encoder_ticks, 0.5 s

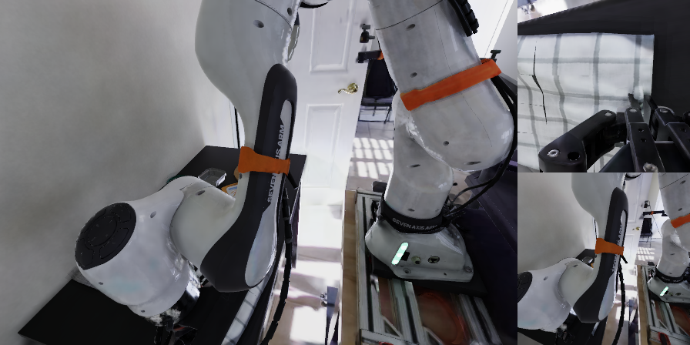R joints 13 29 27 -128 -34 138 79, 372 306 35, -5 -22 -97, 20 95 -22, 10. Camera 175 506 552, 28 -79 -54, -95 -30 -4
2196,2375,2360,589,1658,3617,2950,10

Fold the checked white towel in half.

2072,2217,2442,448,1787,3735,2802,0
